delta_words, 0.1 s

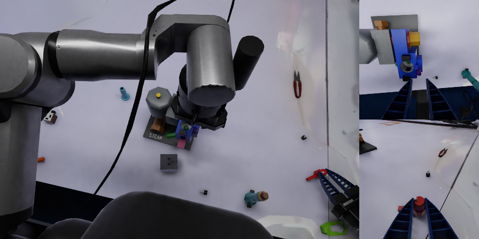R 430 736 115, -38 38 84, 91 0 41, 19. L 42 575 213, 0 100 0, 96 0 -29, 25. Camera 776, 0 93 37, 100 0 0

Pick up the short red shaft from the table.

R left 4 up 7 away 11 tipnear 6 ccw 5 tipright 4 close 19 L tipaway 0 open 1
